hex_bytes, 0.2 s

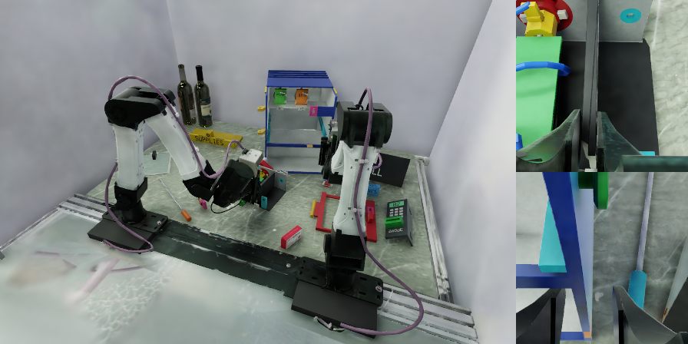R 254 539 876, 7 17 98, 100 0 -7, 26. L -2 559 711, 52 25 82, 84 -1 -54, 8. Camera 627, 0 58 82, 100 0 0

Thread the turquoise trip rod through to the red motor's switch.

8008008008027FB7F1BB7800800800800800800FFF
